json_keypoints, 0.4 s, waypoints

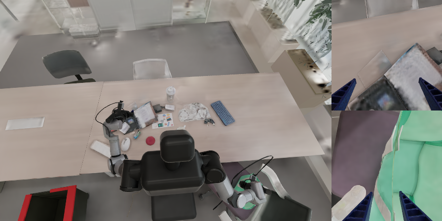R -133 -618 -61, 19 -17 -97, -62 -79 2, 44. L 541 326 237, 80 -21 -57, -26 -97 -1, 103. Camera -103 33 1374, 47 -3 -88, -9 -100 -1
{"right": {"points": [-156.0, -597.4, 54.9, -113.0, -592.5, -61.5, -152.6, -643.2, -60.5]}, "left": {"points": [445.0, 350.4, 305.3, 524.7, 266.1, 236.4, 556.6, 385.2, 238.0]}}

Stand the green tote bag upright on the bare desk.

{"right": {"points": [-155.4, -597.2, 49.1, -121.9, -604.2, -67.1, -142.7, -630.8, -66.6]}}
